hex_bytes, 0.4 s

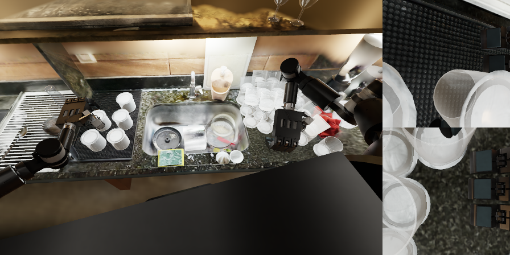R 460 716 398, 18 91 38, 74 -38 55, 33, tips -112 -66 130, -102 -103 129, -78 -122 129, -56 -142 123. L -481 703 492, 13 99 -2, -73 11 67, 56, tips -107 54 139, -134 142 132, -94 144 134, -66 157 127. Base. Head -14 57. Camera 769, 0 84 54, 100 0 0

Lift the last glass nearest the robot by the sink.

7CB79C8DB800800800B7A800800800800800800800800800800800800800800800800800800866800800800800800800800800800800800800800800800800800
